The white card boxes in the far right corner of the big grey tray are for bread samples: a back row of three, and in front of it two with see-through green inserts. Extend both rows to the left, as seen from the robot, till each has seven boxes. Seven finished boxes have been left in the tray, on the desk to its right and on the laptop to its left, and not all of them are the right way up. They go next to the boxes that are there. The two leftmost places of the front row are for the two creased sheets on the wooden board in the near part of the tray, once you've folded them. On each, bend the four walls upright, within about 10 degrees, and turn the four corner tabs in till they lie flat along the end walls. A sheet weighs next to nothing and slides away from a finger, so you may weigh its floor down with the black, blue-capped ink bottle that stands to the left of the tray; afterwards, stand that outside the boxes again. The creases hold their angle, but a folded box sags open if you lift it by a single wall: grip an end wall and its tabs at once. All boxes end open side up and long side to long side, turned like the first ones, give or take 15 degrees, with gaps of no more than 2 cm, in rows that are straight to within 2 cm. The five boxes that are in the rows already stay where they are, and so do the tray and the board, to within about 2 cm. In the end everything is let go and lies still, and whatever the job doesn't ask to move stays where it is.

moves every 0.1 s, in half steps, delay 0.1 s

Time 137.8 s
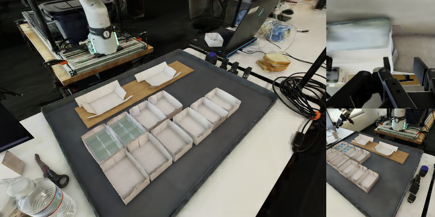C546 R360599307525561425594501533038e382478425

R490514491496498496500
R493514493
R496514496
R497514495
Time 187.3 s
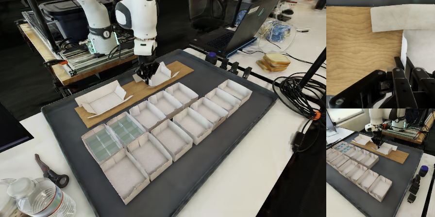C546 R480614408497600498574503567005e442454456

R495484512
R493484510
R493486510
R493486510
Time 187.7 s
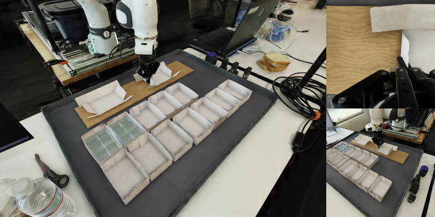C546 R481614408497600498575503567002e442454456

R495488509
R496492507
R497496503
R500500500501500501524
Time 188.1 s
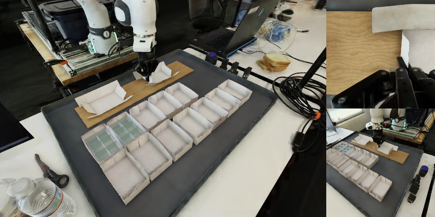C546 R480612410498600498575503566002e440452458

R501504499501498501524
R503504497500498500521
R504504496500498500512
R504504496
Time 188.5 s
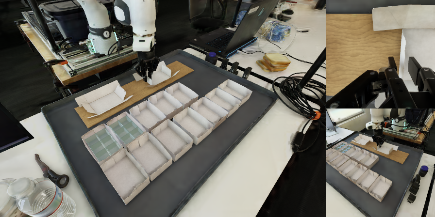C546 R479612410498600498576503565025e439452458

R504504496
R504504496
R503504497
R503504497
R501504499
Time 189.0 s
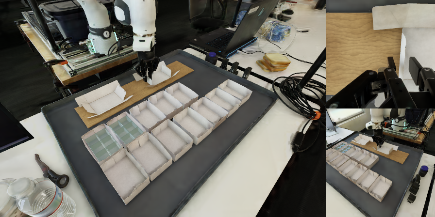C546 R480611410498600498575503566026e439452458

R501506499
R501506499
R501490499
R501476499
